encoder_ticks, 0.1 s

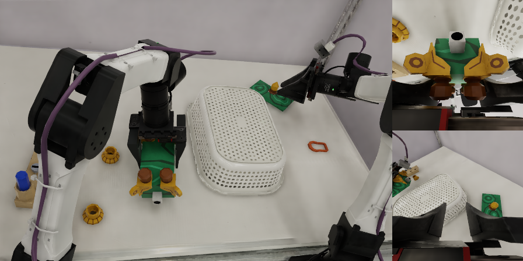R joints -19 114 76 -1 -73 -26, 473 -294 146, 51 84 -19, 81 -55 -20, 54. L joints -34 112 92 -72 12 -27, 245 78 94, -15 -16 -98, -11 -98 17, 77. Camera -249 190 731, 66 -24 -71, -15 -97 19
1834,3344,2913,2040,1215,1753,54,1659,3327,3092,1234,2181,1741,77

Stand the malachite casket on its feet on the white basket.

1886,3226,2927,1722,1174,1641,58,1687,3215,3017,1385,2363,1955,36
